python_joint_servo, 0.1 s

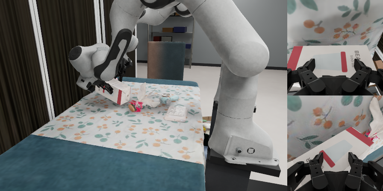R joints -1 42 2 -91 42 112 45, 637 -97 106, -20 64 -74, -88 22 43, 54. L joints -1 40 -11 -100 -57 133 -82, 650 16 91, 3 -71 -71, 94 -21 25, 85. Camera 70 931 437, 33 -88 -34, -93 -36 0
right.servo_j([-0.017, 0.733, 0.040, -1.581, 0.742, 1.951, 0.779])
right.gripper.move(0.054)
left.servo_j([-0.009, 0.694, -0.186, -1.748, -0.987, 2.326, -1.432])
left.gripper.move(0.085)

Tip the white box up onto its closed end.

right.servo_j([-0.018, 0.513, 0.094, -1.909, 0.903, 2.222, 0.504])
right.gripper.move(0.055)
left.servo_j([0.094, 0.584, -0.314, -1.938, -1.239, 2.390, -1.035])
